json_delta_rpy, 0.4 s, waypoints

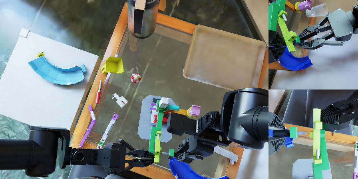R 192 -135 143, -46 20 -87, 89 16 -43, 15. L 151 -44 157, 23 -87 -43, -97 -26 0, 0. Camera 172 16 1086, 18 6 -98, 31 -95 0

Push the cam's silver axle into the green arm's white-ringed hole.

{"right": {"position": {"x": -1.8, "y": 12.4, "z": -7.7}, "rotation": {"roll": 0.0, "pitch": -0.1, "yaw": 0.3}, "grip": 0.00}, "left": {"position": {"x": -0.2, "y": 0.0, "z": -0.3}, "grip": 0.01}}
